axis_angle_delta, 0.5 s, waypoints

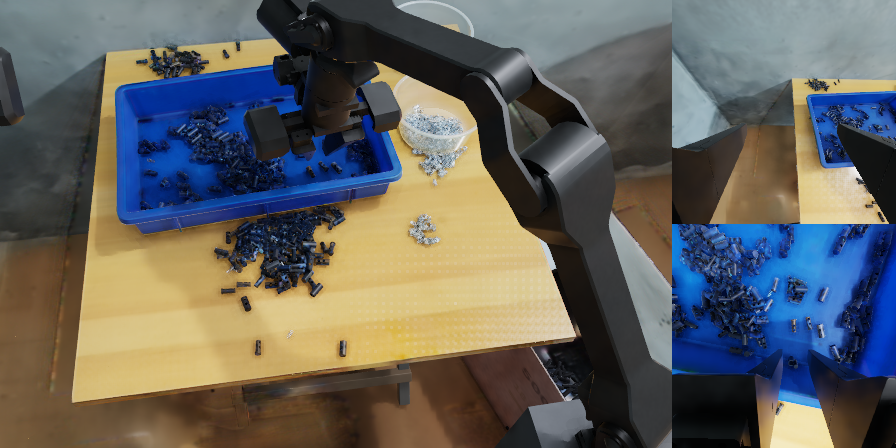R 416 -46 77, 17 11 -98, 22 -97 -7, 23. L 351 309 296, 79 -1 -62, -1 -100 0, 85. Camera -118 15 696, 56 -9 -83, -15 -99 1

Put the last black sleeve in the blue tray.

right position: -14.4 0.4 1.9; rotation: -0.06 0.44 -0.90 18.8
left position: 0.0 0.0 0.0; rotation: 0.90 -0.44 -0.05 0.1
